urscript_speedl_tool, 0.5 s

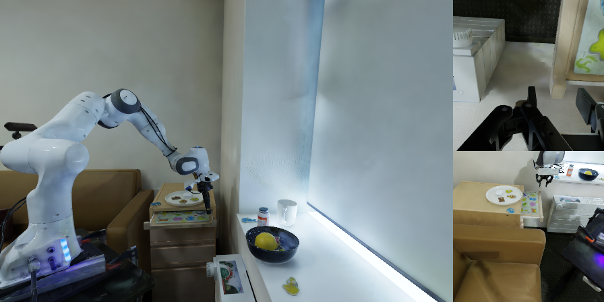R -98 469 1141, 14 99 0, -14 1 99, 49. Camera 506, 0 13 99, 100 0 0

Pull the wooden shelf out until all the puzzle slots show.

speedl(in_tool([-0.001, 0.000, -0.001, 0.00, 0.01, 0.00]), a=5)
rq_move(114)
